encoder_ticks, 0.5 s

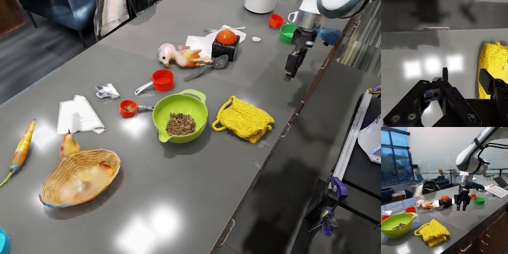R joints 6 -19 -8 -153 22 127 -12, 375 54 127, -8 34 -94, 9 94 33, 52. Camera 292 832 743, 33 -51 -80, -84 -55 0
2116,1832,1954,313,2303,3494,1908,52

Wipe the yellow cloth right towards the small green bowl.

2185,1960,1921,348,2550,3573,1708,53
